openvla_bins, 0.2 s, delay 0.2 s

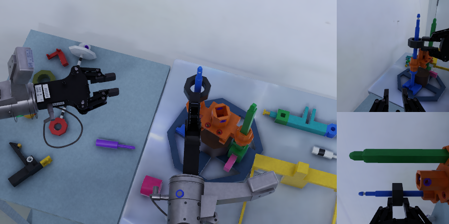R 45 -17 928, 7 -91 40, 0 40 92, 20. L -107 -51 997, 97 -17 17, 23 89 -40, 24. Camera 1031, 0 -41 -91

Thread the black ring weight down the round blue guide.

128 130 133 128 128 128 0 128 128 128 128 128 128 90
